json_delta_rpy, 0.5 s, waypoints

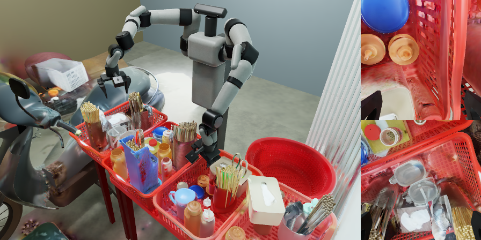R 499 -128 393, 1 7 -100, 93 -37 -1, 89. L 371 284 162, -7 -26 -96, -10 -96 26, 75. Camera 1093 812 983, -61 -56 -56, -68 74 0

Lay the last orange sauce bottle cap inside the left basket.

{"right": {"position": {"x": 0.1, "y": 0.0, "z": 0.1}, "grip": 1.00}, "left": {"position": {"x": 9.5, "y": 3.0, "z": 75.5}, "rotation": {"roll": 6.1, "pitch": -1.8, "yaw": 0.7}, "grip": 1.00}}
